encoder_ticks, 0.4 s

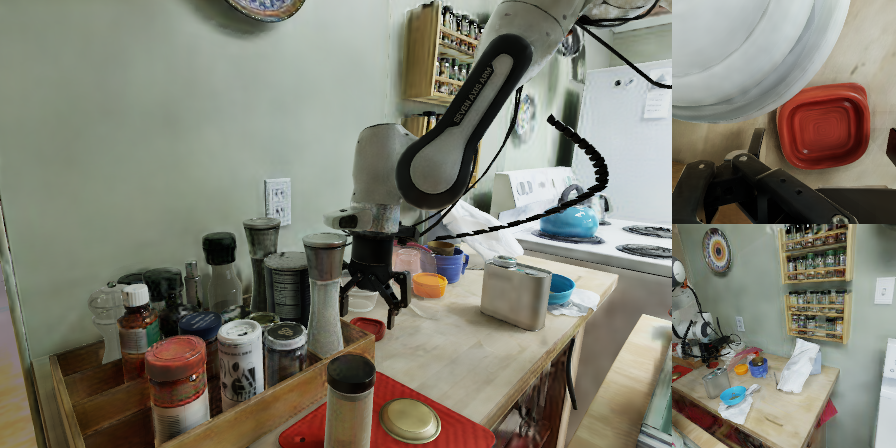R joints 21 25 14 -125 -1 152 -76, 455 337 18, -4 10 -99, -94 -34 0, 87. Camera 56 772 321, 73 -65 -20, -67 -75 1
2285,2337,2206,623,2038,3781,1178,87

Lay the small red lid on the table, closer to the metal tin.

2289,2350,2199,627,2031,3789,1182,88
